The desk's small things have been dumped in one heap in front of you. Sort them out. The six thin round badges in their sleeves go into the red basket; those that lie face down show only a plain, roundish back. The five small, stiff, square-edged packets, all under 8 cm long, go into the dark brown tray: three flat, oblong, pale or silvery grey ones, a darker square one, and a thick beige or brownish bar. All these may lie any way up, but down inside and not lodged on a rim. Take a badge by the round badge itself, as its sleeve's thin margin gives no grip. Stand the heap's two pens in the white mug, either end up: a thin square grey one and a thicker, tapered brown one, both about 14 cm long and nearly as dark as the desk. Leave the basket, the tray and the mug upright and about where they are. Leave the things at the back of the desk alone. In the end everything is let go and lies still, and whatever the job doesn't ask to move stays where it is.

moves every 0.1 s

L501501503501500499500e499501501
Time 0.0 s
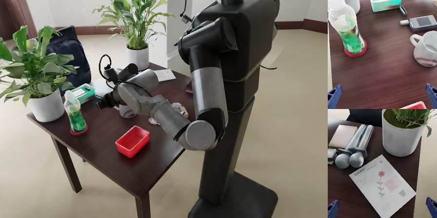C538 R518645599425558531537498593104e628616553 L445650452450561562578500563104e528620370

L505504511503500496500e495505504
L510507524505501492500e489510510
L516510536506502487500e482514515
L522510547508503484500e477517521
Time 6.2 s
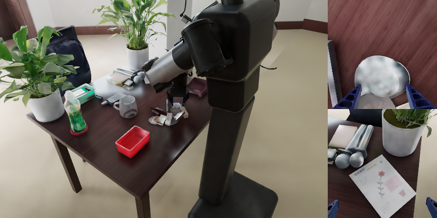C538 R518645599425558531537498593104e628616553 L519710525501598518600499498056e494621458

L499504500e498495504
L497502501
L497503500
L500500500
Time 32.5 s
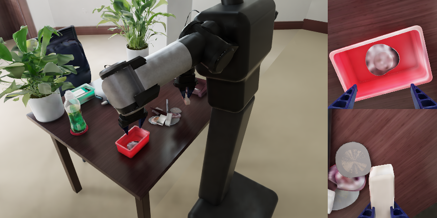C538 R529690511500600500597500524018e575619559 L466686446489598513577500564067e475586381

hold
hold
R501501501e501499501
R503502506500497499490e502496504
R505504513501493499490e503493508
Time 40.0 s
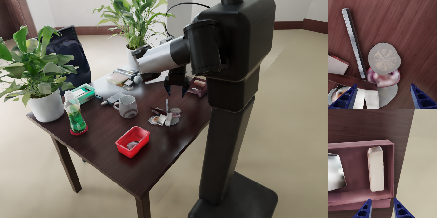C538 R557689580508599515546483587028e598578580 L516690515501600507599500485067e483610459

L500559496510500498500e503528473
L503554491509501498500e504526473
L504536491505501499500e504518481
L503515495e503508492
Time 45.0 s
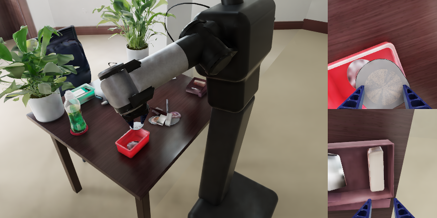C538 R557689580508599515546483587028e598578580 L468688454491598516580498560048e472590387

L485491465498492502490e508476478
L493494479499496501490e505485488
L498498492e502494495
hold
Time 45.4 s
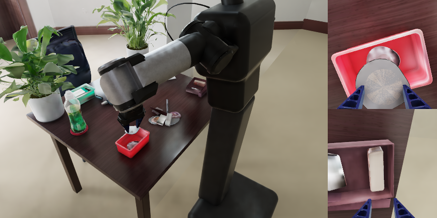C538 R557689580508599515546483587028e598578580 L465686446489598514576500565048e474585382

hold
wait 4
L498512501e500510503
L496541502e502529508
L499564498499501499490e505543512
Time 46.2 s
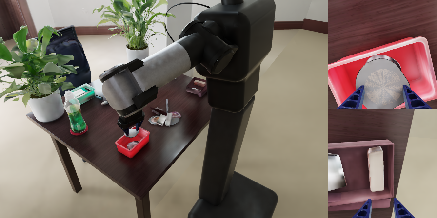C538 R557689580508599515546483587028e598578580 L464696448488598515577499564048e474591384

L504557493e507536510
L502527493e504516504
L500507496
L499501498
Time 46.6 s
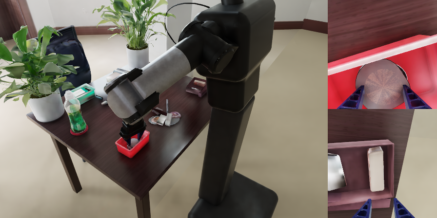C538 R557689580508599515546483587028e598578580 L465706447489598514577499563048e476598386

L499501498
hold
hold
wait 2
L500500499500501500520
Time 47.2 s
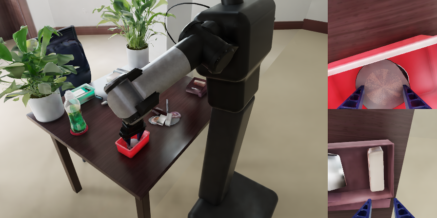C538 R557689580508599515546483587028e598578580 L464707447489598514577500563050e476598386

L500499500500501500520
L501498499500500500515
L501496500
L500478501
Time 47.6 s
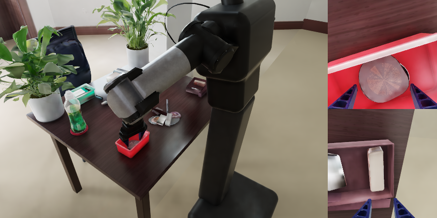C538 R557689580508599515546483587028e598578580 L465705446490599513577500563066e475596385

L500460501
L497450505
L500451505
L499470505
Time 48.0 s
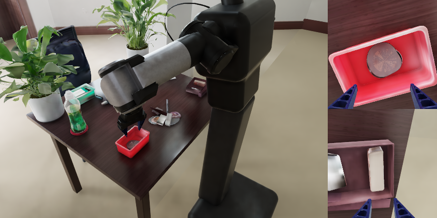C538 R557689580508599515546483587028e598578580 L464688446489599513577500564066e474585382

L499490504
L500498502
L500499502
L500499502
L500499502
L500499502
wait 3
R496501497500498500500e496502500
R486503489498491499500e488507500
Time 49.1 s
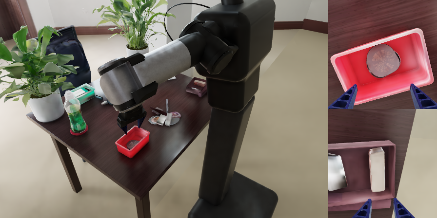C538 R555689579508599515543483589028e596579580 L464687446489598514578500563066e474584382

R471506476496482499500e477513499
R457507464494474500500e466518497
R447506453493467500500e457520493
R443503443494462500500e449522488
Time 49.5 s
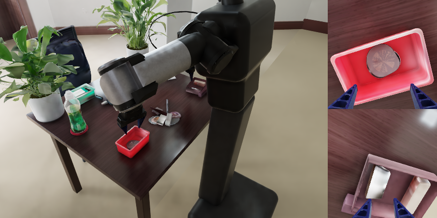C538 R538691562504600509503491600028e581587577 L464687446489598514578500563066e474584382

R441500433494458500500e444521481
R443497426494455500500e441519474
R449494421495454501500e442515468
R457491419496454501500e445512462
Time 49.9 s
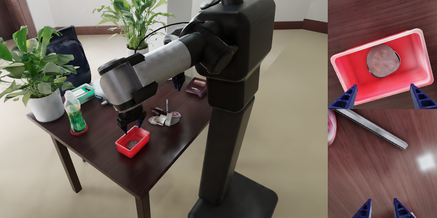C538 R518690535501600502447498585028e560594568 L464687446489598514578500563066e474584382

R466489421498455500500e449509458
R475488426499459500500e456506457
R483488434499464500500e465503460
R490490447500470500500e474501465
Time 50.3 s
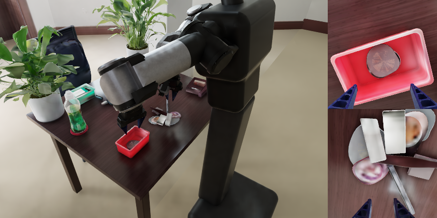C538 R508685501500600500406500534028e541597550 L464687446489598514578500563066e474584382

R495492460500477501500e482500473
R498495477500487500500e490500484
R499498493501495500500e496500494
hold
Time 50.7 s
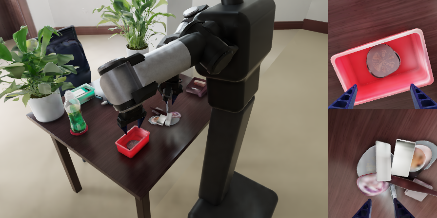C538 R507684493500600500402500518028e537597543 L464687446489598514578500563066e474584382

hold
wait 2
R499512499499501500500e502506498
R498539500e505519492
R501560502e508529486
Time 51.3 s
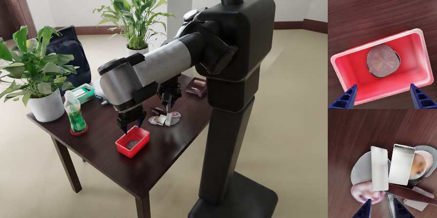C538 R505693493499600499402499518028e538601542 L464687446489598514578500563066e474584382

R504551504e507525487
R504524503e504512494
R501506501
hold
